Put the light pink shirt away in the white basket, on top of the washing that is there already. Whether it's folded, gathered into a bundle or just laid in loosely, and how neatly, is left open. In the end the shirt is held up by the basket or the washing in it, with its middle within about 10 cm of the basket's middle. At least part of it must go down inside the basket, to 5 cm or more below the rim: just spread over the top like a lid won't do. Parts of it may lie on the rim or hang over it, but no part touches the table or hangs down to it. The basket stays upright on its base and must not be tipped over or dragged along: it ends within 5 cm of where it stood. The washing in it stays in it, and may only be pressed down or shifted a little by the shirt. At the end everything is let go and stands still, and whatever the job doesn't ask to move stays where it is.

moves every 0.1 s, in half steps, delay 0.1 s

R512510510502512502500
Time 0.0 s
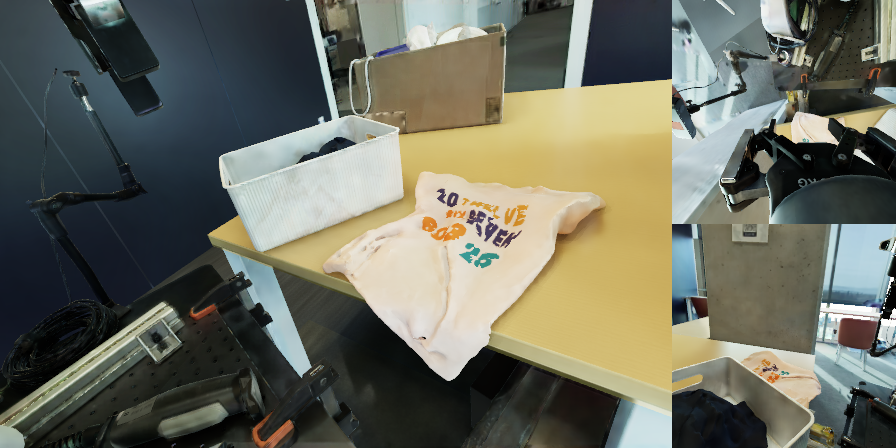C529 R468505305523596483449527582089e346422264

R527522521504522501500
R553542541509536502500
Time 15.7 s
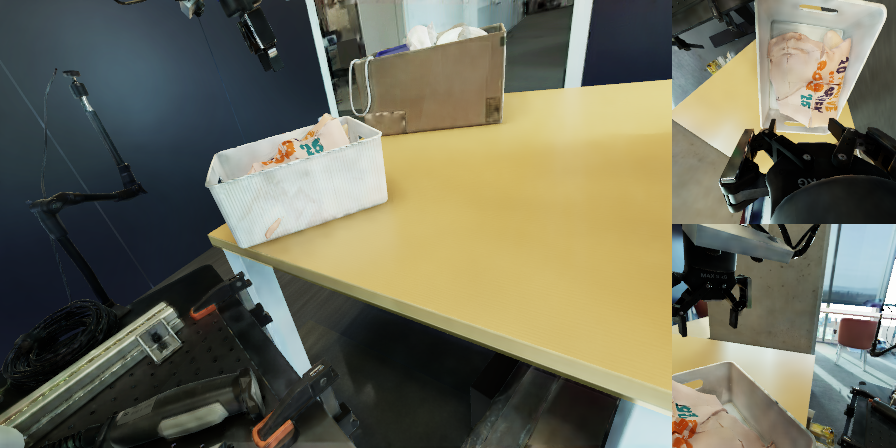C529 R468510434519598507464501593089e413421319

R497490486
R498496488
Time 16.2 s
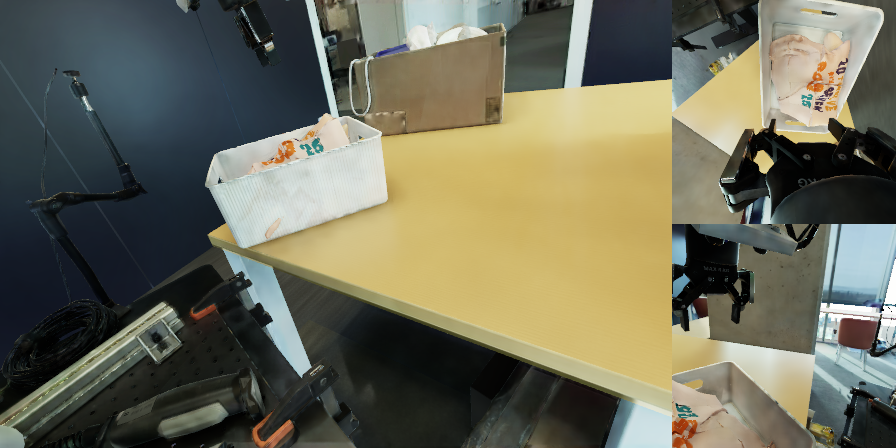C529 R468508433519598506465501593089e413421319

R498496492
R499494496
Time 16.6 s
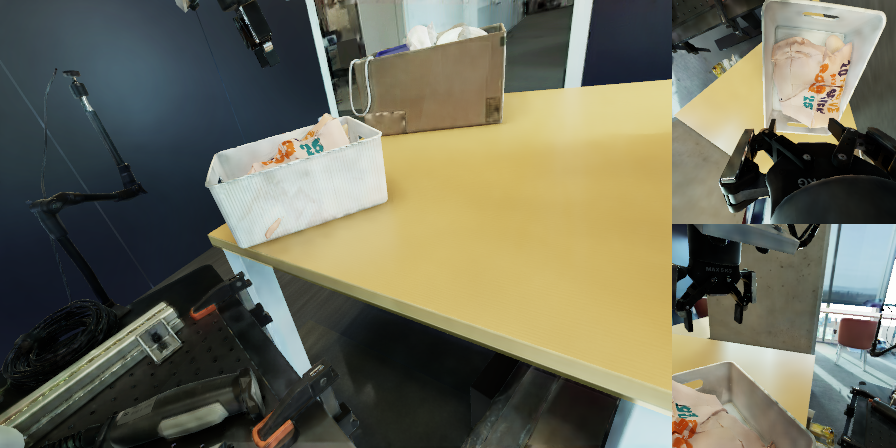C529 R467508432518598504465502594089e413420318

R501496504
R503498504
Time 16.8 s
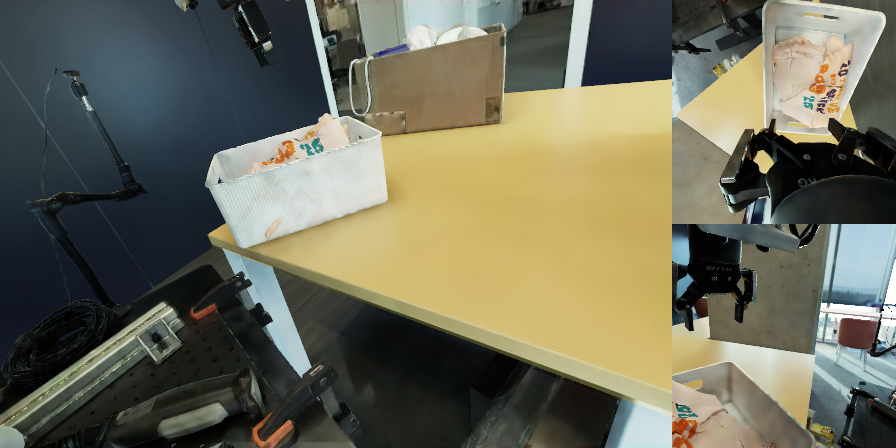C529 R467508431518598504465503594089e412420318

R503500504
hold
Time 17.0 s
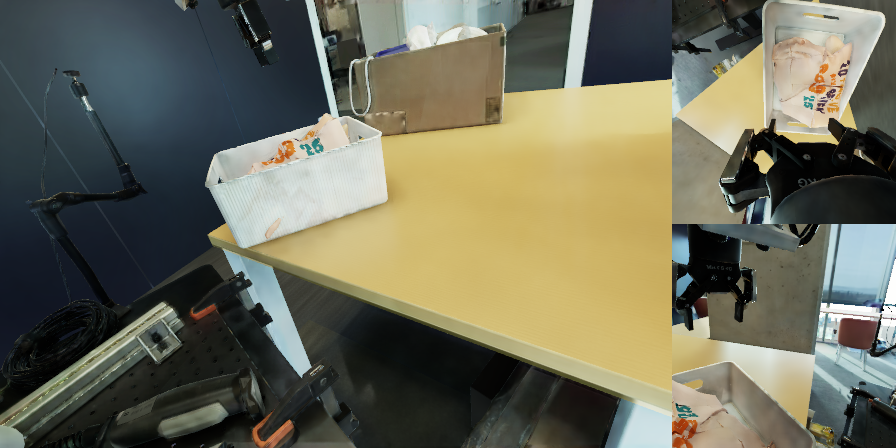C529 R467508432518598504465503594089e412420318

hold
hold
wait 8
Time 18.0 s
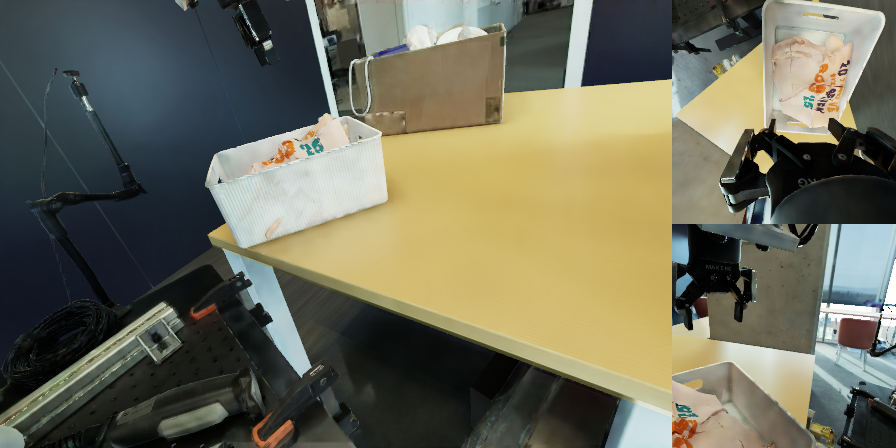C529 R467508432518598504465502594089e413420318

hold
hold
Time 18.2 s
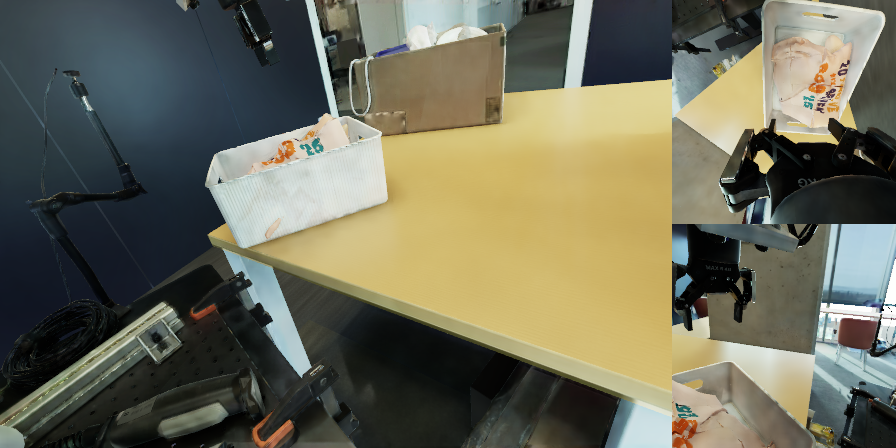C529 R467508432518598504465502594089e413421319

hold
hold
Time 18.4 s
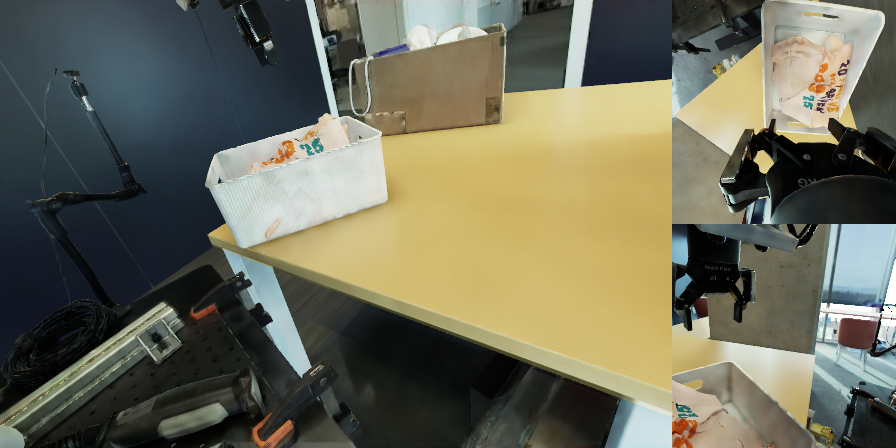C529 R468508432518598504465502594089e413421319

hold
hold
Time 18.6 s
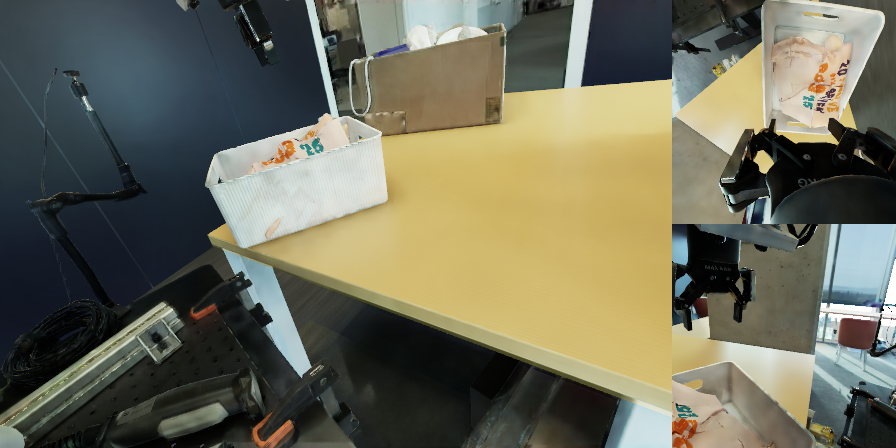C529 R468508432518598504465502594089e413421319

hold
hold
